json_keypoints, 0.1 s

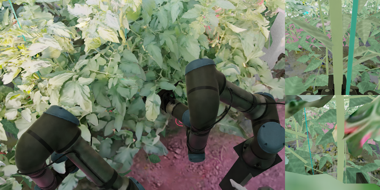R 518 -71 679, 92 25 -31, 26 -97 0, 55. L 641 371 694, 94 -20 -29, -22 -98 -4, 11. Camera -238 353 2193, 43 -23 -88, -47 -88 0
{"right": {"points": [407.7, -100.9, 716.3, 508.2, -35.2, 679.2, 527.7, -107.4, 679.3]}, "left": {"points": [528.7, 394.6, 729.2, 637.7, 355.8, 693.8, 644.5, 386.4, 695.1]}}

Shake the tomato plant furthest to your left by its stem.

{"right": {"points": [407.8, -101.0, 716.3, 508.3, -35.3, 679.1, 527.7, -107.3, 679.3]}, "left": {"points": [516.7, 395.2, 728.4, 626.8, 362.0, 692.8, 631.1, 381.5, 693.6]}}
